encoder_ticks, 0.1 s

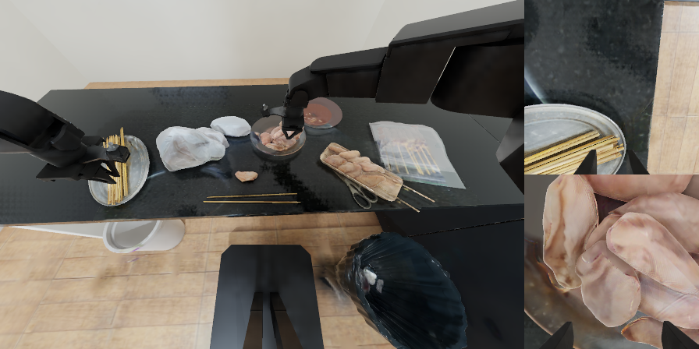R joints -85 18 109 -67 -73 32 61, 634 -75 80, 8 1 -100, 99 -6 8, 51. L joints 99 -82 -112 108 67 -60 -66, 391 396 161, -2 0 -100, -100 -4 2, 17. Torso joints 20. Base. Camera 218 25 478, 50 0 -87, 0 -100 0
1084,2249,3294,1286,1215,2411,2737,51,3175,1116,775,3273,2805,1370,1298,17,20,0,0,2048

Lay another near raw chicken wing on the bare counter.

1090,2249,3298,1287,1216,2411,2736,53,3175,1116,775,3273,2805,1370,1298,18,20,0,0,2048
